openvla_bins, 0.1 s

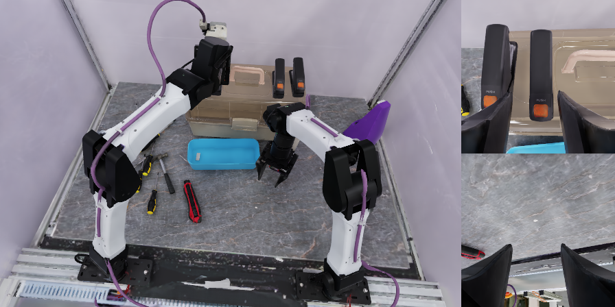R 123 81 868, -8 65 75, 87 41 -26, 53. L -51 -252 818, 3 -59 81, 100 7 2, 46. Camera 854, 1 -55 -83

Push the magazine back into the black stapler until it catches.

128 128 128 128 128 128 154 128 127 127 128 128 128 132
